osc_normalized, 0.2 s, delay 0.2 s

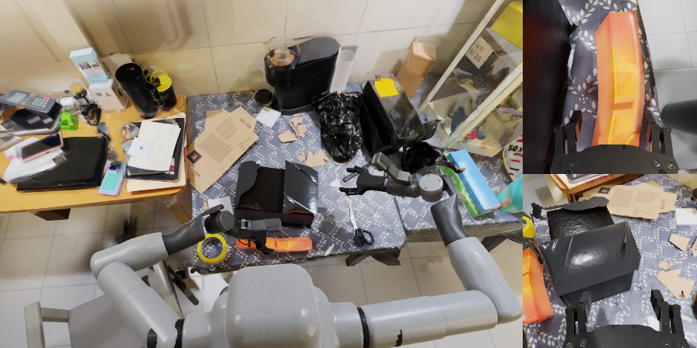R 448 -290 222, 40 78 -48, 89 -46 0, 71. L 300 -24 58, -4 -62 -78, -100 8 -1, 72. Camera 8 14 1187, 45 -2 -89, -6 -100 -1

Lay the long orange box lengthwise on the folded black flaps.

[0.000, 0.000, 0.000, 0.000, 0.000, 0.000, -1.00, 0.002, -0.015, -0.029, -0.004, 0.001, 0.009, 0.12]
